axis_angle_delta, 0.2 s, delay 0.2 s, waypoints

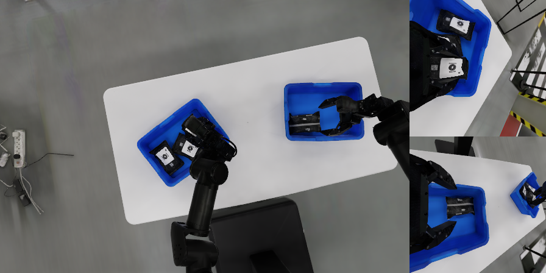R 509 -269 97, 2 50 -86, 97 -23 -11, 93. L 587 232 78, 44 34 -83, 63 -77 2, 66. Camera 459 209 1233, 7 -1 -100, -21 -98 0

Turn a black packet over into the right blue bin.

right position: 0.3 1.2 3.1; rotation: 0.64 0.48 -0.60 8.4; gripper: 9.2
left position: -0.7 -1.8 3.9; rotation: -0.88 -0.37 -0.31 6.5; gripper: 4.8
